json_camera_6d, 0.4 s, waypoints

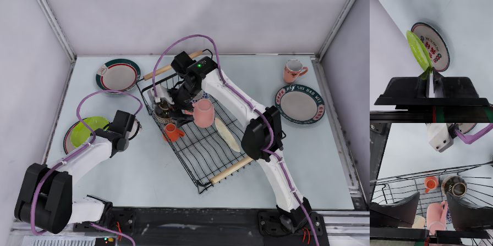R -39 -24 959, -59 58 57, -36 -81 46, 74. L -305 72 987, -43 -5 90, 52 81 29, 5. Camera 958, -2 -51 -86
{"right": {"position": [-0.039, -0.024, 0.959], "rotation": [-0.725, -0.063, -0.686, -0.362, -0.812, 0.457], "gripper": 0.074}, "left": {"position": [-0.305, 0.072, 0.987], "rotation": [0.738, -0.591, 0.325, 0.517, 0.805, 0.291], "gripper": 0.005}}

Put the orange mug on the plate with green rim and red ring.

{"right": {"position": [-0.035, -0.014, 0.972], "rotation": [-0.753, -0.067, -0.655, -0.357, -0.794, 0.491], "gripper": 0.074}, "left": {"position": [-0.319, 0.074, 0.983], "rotation": [0.680, -0.639, 0.359, 0.523, 0.766, 0.373], "gripper": 0.000}}
